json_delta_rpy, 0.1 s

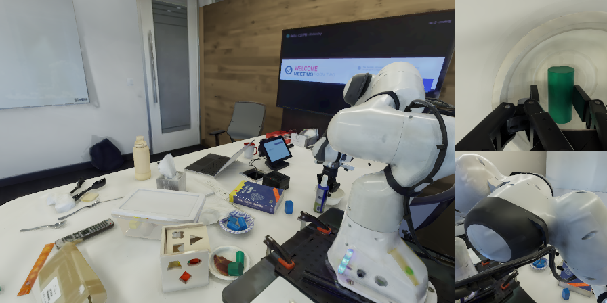R 334 -579 34, 0 0 -100, -94 33 0, 40. Camera -99 561 659, 68 -64 -34, -67 -74 3

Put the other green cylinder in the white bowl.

{"arm": {"position": {"x": 1.7, "y": 0.8, "z": 14.2}}}
